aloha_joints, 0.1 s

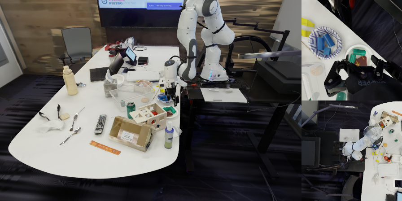R joints 42 36 -2 -141 6 168 0, 314 254 79, -12 -10 -99, -55 83 -2, 86. Camera 416 1377 838, 5 -83 -55, -100 -5 0
[0.740, 0.627, -0.041, -2.458, 0.097, 2.934, 0.006, 0.98]

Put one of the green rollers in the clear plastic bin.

[0.755, 0.690, -0.038, -2.419, 0.144, 2.961, 0.075, 0.98]
